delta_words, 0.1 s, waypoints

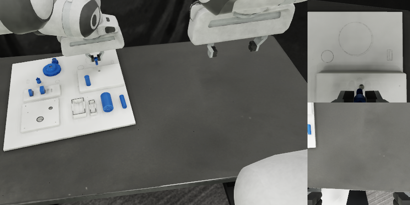R 168 379 490, 2 100 2, 98 -2 19, 78. L -201 626 761, -1 100 2, 97 1 25, 12. Camera 700, 0 75 66, 100 0 0

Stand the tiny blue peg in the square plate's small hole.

L left 35 up 42 near 56 tipnear 1 close 5
